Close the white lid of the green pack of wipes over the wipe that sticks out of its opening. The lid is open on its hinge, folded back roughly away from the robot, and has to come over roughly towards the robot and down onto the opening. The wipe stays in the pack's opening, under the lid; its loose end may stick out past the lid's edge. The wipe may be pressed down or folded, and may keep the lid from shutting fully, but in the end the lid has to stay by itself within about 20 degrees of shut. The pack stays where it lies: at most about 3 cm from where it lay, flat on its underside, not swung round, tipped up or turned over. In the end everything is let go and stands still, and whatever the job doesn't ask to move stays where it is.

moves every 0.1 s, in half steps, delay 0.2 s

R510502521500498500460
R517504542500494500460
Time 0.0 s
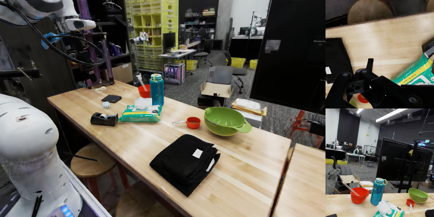C528 R434553401522597493441519578088e384487291

R534510580498490499460
R548514609496484498460
R563522637492480498460
R571530652491478500460
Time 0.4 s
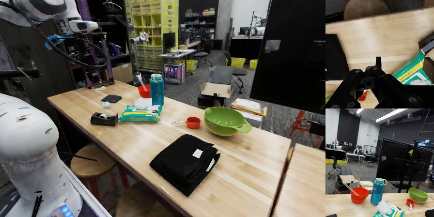C528 R436555408522597496438517577057e387483297

R574542663491478500460
R573552667491478500460
R571562666491476500470
R567570664493476501480
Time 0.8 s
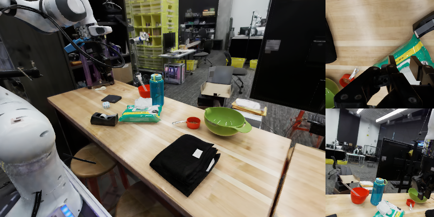C528 R446560428524597497432520570020e397475316

R564578658493476501489
R563586655495478502500
R558596651495480502500
R557604648496482503500
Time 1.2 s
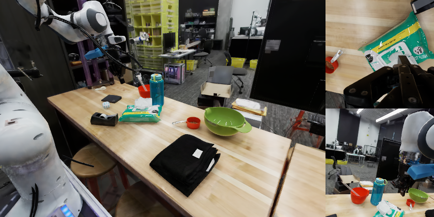C528 R455572449526597497423522560000e414473338

R549602633497484501500
R543598618497486501500
R533576595499490502500
R523556574500492500500
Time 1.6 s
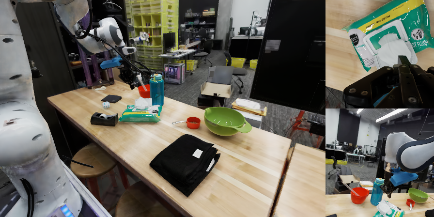C528 R462587466526597497417523551000e430478355

R515530550
R511510532
R507498522
R508492515
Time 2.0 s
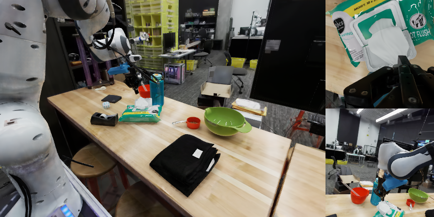C528 R464595473523597498415522548000e438484364

R508492511
R508496506
R505500503
R504502500
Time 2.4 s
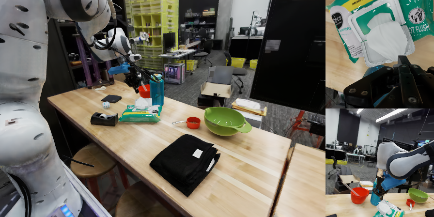C528 R465594475525597499415522548000e439484365

R504502497
hold
hold
hold
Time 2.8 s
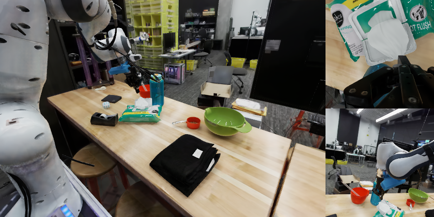C528 R465594475526597499415523548000e439485365

hold
hold
R501506521
R502514539
R504540558
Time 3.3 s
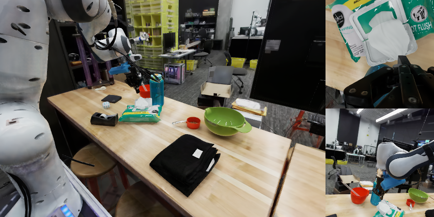C528 R465594475526597498416523548000e439486366

R508566569
R506594555
R505610538
R503600517
